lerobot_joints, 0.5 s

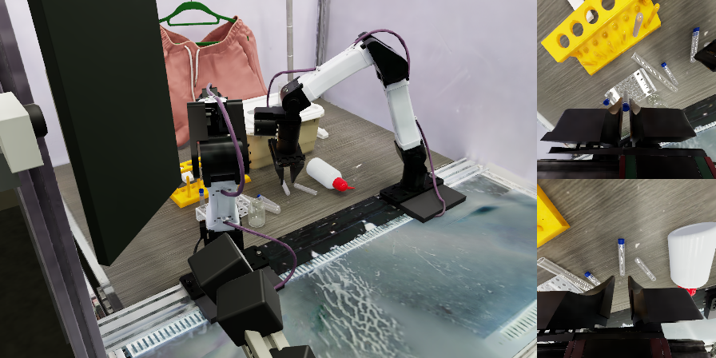R joints 57 110 77 -54 20 80, 208 -13 49, 31 -12 -94, -37 -93 0, 26. L joints -25 62 43 -39 2 4, 222 196 113, 46 -26 -85, -50 -87 0, 12. Camera -684 659 723, 71 -48 -52, -57 -82 0
{"right_j1.pos": 57.4, "right_j2.pos": 110.3, "right_j3.pos": 77.4, "right_j4.pos": -53.8, "right_j5.pos": 19.5, "right_j6.pos": 79.5, "right_grip.pos": 30, "left_j1.pos": -25.4, "left_j2.pos": 61.7, "left_j3.pos": 42.8, "left_j4.pos": -38.6, "left_j5.pos": 2.1, "left_j6.pos": 4.0, "left_grip.pos": 13}

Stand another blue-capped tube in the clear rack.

{"right_j1.pos": 57.3, "right_j2.pos": 111.8, "right_j3.pos": 73.5, "right_j4.pos": -47.9, "right_j5.pos": 20.0, "right_j6.pos": 79.5, "right_grip.pos": 29, "left_j1.pos": -24.8, "left_j2.pos": 61.7, "left_j3.pos": 40.8, "left_j4.pos": -36.5, "left_j5.pos": 2.7, "left_j6.pos": 4.6, "left_grip.pos": 0}
